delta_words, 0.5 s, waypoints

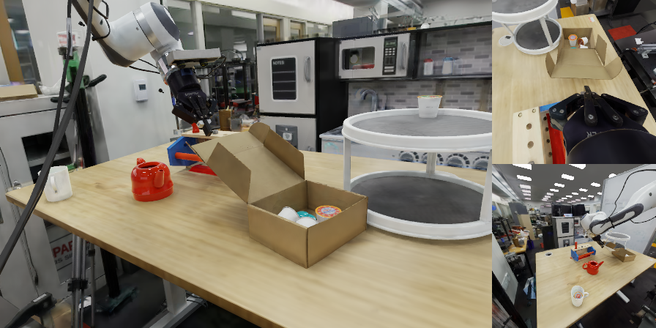R -107 154 785, 40 77 -49, -77 -1 -64, 0. Camera 326, -2 30 95, 100 8 0

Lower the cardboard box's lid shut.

R down 2 away 5 ccw 1 tipright 1 open 1
